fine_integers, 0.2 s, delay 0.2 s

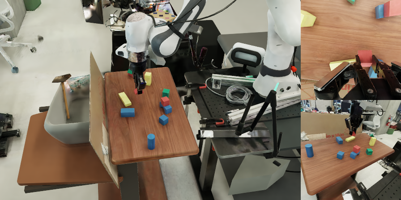R 616 19 91, 0 -1 -100, -18 98 -1, 29. Camera 679 1067 913, -8 -76 -64, -99 11 0
61583,1917,9134,2911,-31254,189,2876

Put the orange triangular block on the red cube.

51593,5587,10674,4407,-31185,-45,2
